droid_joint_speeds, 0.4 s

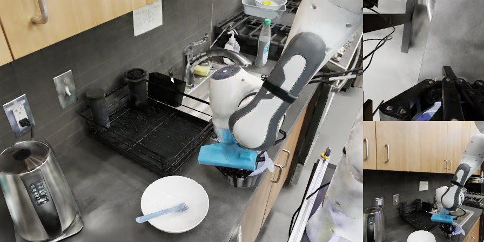R joints -3 -11 4 -170 -3 150 85, 274 -1 57, -18 -3 -98, 97 14 -18, 0. Camera 107 600 726, 40 -69 -60, -87 -50 0

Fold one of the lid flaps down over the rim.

[0.03, -0.07, 0.02, -0.01, 0.04, -0.06, 0.02, 1.00]
